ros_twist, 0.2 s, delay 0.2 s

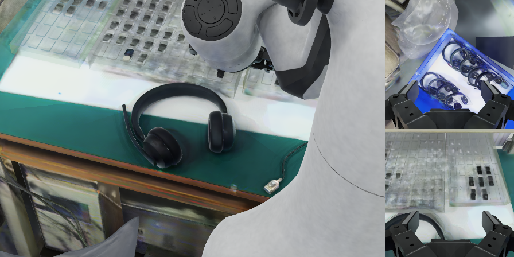R 446 -454 140, 41 -45 -79, -74 -67 0, 85. L 335 244 312, 2 0 -100, -100 3 -2, 85. Camera -178 17 874, 56 -34 -76, -52 -85 0

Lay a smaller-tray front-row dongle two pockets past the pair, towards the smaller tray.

right_twist: {linear: {x: 0.005, y: -0.115, z: -0.057}, angular: {x: -0.01, y: 0.00, z: -0.01}}
right_gripper: {position: 0.045}
left_twist: {linear: {x: 0.000, y: 0.000, z: 0.000}, angular: {x: 0.00, y: 0.00, z: 0.00}}
left_gripper: {position: 0.085}
